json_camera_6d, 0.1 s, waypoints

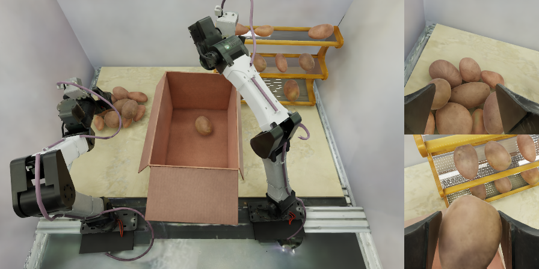R 85 -265 753, 36 -49 80, 93 26 -26, 72. L -409 -151 857, -8 -80 59, 97 -21 -15, 80. Camera 859, 1 -48 -88
{"right": {"position": [0.085, -0.265, 0.753], "rotation": [0.078, -0.833, -0.547, 0.931, 0.258, -0.260], "gripper": 0.072}, "left": {"position": [-0.409, -0.151, 0.857], "rotation": [-0.240, -0.559, -0.794, 0.967, -0.207, -0.146], "gripper": 0.080}}

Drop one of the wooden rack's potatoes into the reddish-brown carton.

{"right": {"position": [0.096, -0.272, 0.724], "rotation": [0.107, -0.775, -0.623, 0.909, 0.330, -0.255], "gripper": 0.031}, "left": {"position": [-0.442, -0.130, 0.903], "rotation": [-0.292, -0.552, -0.781, 0.956, -0.200, -0.215], "gripper": 0.081}}
